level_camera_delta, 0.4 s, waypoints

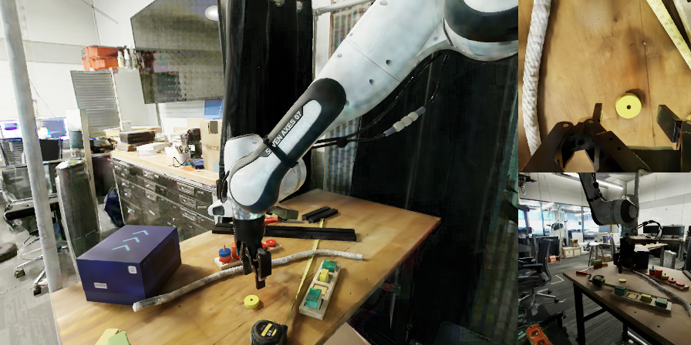R -31 412 580, 4 100 -1, 49 -3 -87, 59. Camera 471, -1 25 97, 100 5 0

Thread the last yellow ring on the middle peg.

R492512484501500504499
